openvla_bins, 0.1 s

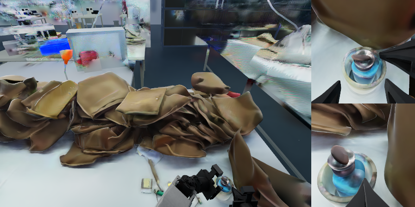R 365 407 721, -4 -28 96, 100 -2 3, 0. L 281 369 713, 80 22 55, 38 53 -76, 57. Base. Camera 840, 0 -82 -58

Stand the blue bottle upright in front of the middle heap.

128 128 128 128 128 128 0 129 128 128 128 128 128 162 128 128 128
